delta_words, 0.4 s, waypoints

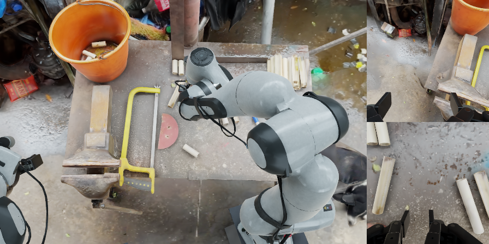R 50 1288 539, -1 100 4, 99 1 -13, 34. L -449 975 216, -12 88 45, 95 -3 31, 90. Camera 1372, 0 95 32, 100 0 0

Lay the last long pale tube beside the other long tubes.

R left 80 down 12 away 32 tipnear 2 cw 15 open 14
